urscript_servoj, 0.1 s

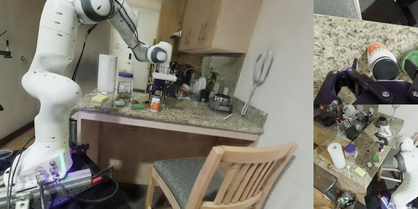R joints 11 9 -13 -113 2 120 -55, 579 -17 72, -3 -2 -100, -77 64 1, 86. Camera -200 -662 349, 74 60 -29, 66 -74 16
servoj([0.1946, 0.1546, -0.2296, -1.9659, 0.0282, 2.0873, -0.9526])
rq_move(0)

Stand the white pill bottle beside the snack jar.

servoj([0.1900, 0.1451, -0.2305, -2.0048, 0.0459, 2.1437, -0.9598])
rq_move(119)
